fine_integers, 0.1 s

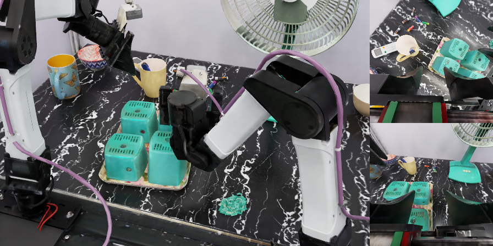R 302 38 144, 98 20 -5, 20 -98 -1, 86. L 401 241 173, 43 -66 -62, -81 -59 7, 63. Camera -475 -183 714, 76 23 -61, 30 -95 0
30166,3845,14429,-21630,-1984,-20635,8620,40082,24084,17297,22288,-10868,10403,6260

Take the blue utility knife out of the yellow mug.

30538,4018,15833,-21340,-1390,-20903,8620,41988,24442,18038,19569,-13530,11450,5656
